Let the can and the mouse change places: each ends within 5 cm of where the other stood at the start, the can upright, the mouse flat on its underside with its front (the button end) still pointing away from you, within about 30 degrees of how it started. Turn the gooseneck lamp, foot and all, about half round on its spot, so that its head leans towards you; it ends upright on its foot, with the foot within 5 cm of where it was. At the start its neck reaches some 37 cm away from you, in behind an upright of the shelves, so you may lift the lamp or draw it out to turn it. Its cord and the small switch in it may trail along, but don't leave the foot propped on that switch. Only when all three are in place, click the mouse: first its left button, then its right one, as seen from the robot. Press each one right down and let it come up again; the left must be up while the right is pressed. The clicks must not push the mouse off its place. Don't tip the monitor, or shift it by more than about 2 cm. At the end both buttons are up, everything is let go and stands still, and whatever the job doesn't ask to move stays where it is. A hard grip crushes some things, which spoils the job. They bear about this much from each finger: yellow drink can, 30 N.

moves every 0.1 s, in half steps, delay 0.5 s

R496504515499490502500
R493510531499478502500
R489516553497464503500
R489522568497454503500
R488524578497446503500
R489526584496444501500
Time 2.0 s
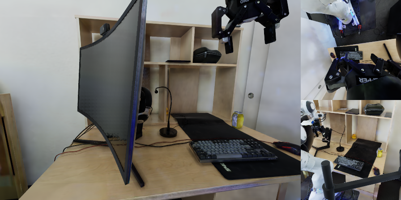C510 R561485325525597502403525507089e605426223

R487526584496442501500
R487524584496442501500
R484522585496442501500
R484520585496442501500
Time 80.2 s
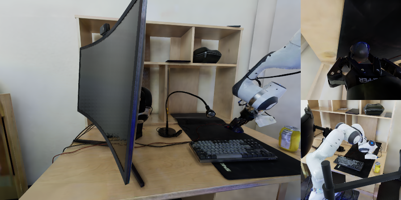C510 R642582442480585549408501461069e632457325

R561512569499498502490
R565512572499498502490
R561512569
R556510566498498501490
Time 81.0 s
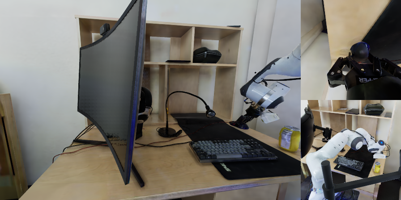C510 R661583455478585548409500458069e637471330

R512524530
R509518526498500499490
R505516520
R500516515
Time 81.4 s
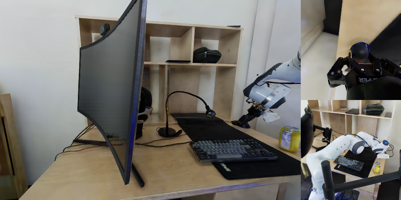C510 R669584462477585548410499457069e639482333

R497516512
R495516509
R493510509
R494504507
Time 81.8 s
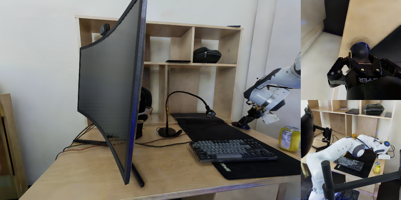C510 R671588464477585548410499457069e639489334

R493504504
R493504504
R493504502
R493504502
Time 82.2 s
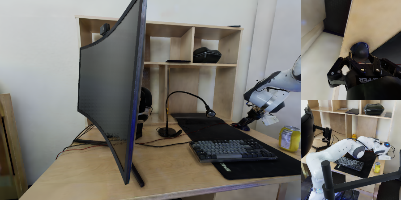C510 R672590465477585548410500457069e639492334

R493504502
R493504502
R496504501
R498504499
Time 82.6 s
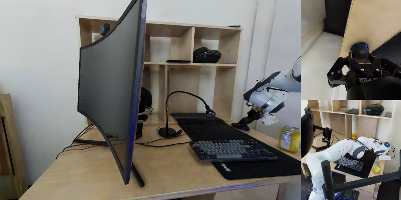C510 R672590465477585548410500457069e639493334

R501504498
R501504496
R501504496
R501504496
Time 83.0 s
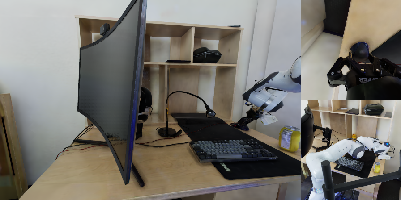C510 R671590466477585547410500457069e638494335

R501504496
R501504496
R501504496
R501504496
R501504496
R501504496
R501504496500500500520
R501504496500500500520
R501504496500500500520
R501500498502500501513
R501488504502498499505
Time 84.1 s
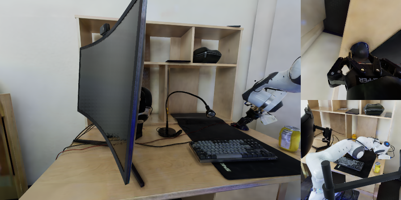C510 R671590466477585547410499457069e638494335

R496482507
R496482507
R496484507
R496486505
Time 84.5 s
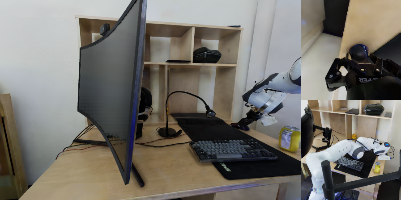C510 R671592465477586546410499457087e638495335

R498492501
hold
R499502498
R499482496
